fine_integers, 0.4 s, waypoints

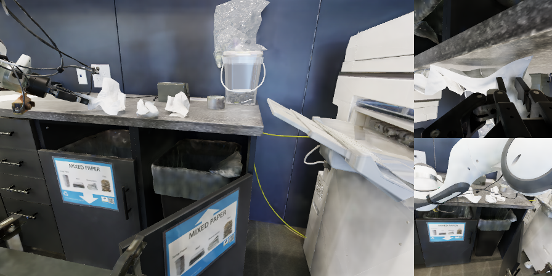R 667 384 46, 60 -68 -42, 75 66 0, 19. Camera 13 -235 162, 93 20 -31, 22 -98 2
66740,38424,4580,8438,18671,-5386,1906

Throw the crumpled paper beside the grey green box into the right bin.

65997,38461,7030,8468,18684,-5424,0
